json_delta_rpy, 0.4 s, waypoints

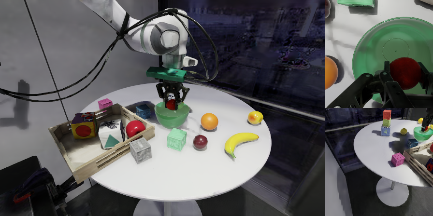R 684 -26 93, -2 0 -100, -34 94 1, 43. Camera 259 -419 401, 60 64 -48, 72 -69 -1

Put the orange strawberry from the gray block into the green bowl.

{"arm": {"position": {"x": 0.0, "y": 0.1, "z": -66.7}, "rotation": {"roll": -0.2, "pitch": -0.8, "yaw": 0.0}, "grip": 0.02}}
